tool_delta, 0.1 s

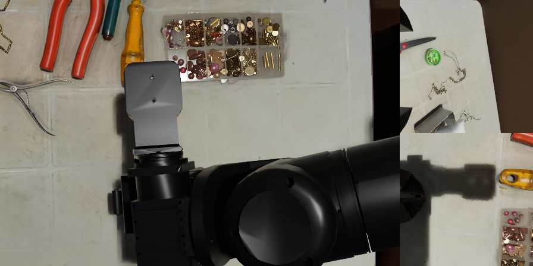R 20 694 -69, 1 100 -1, 100 -1 10, 3. L -341 572 161, 21 58 79, 96 2 -27, 94. Camera 727, 9 100 -1, 100 -9 0

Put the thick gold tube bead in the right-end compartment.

R540539482501502501497
